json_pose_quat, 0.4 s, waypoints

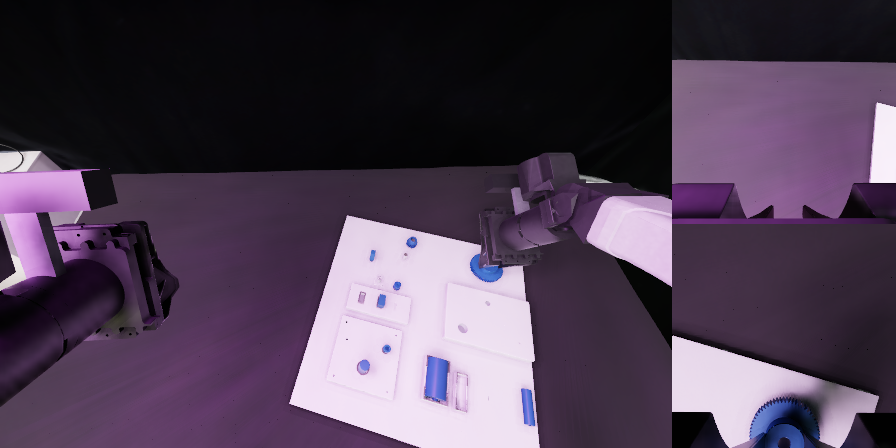R 427 -269 33, 33 0 -94, -4 -100 -1, 30. L 335 248 232, 74 0 -67, 0 -100 0, 25. Camera 208 49 547, 54 -3 -84, -5 -100 0
{"right": {"position": [0.427, -0.269, 0.033], "rotation": [0.002, -0.986, 0.020, -0.166], "gripper": 0.030}, "left": {"position": [0.335, 0.248, 0.232], "rotation": [0.002, -0.913, 0.001, -0.407], "gripper": 0.025}}

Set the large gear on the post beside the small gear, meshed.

{"right": {"position": [0.450, -0.139, 0.071], "rotation": [0.031, -0.967, -0.114, -0.224], "gripper": 0.000}, "left": {"rotation": [0.001, -0.913, 0.001, -0.407]}}
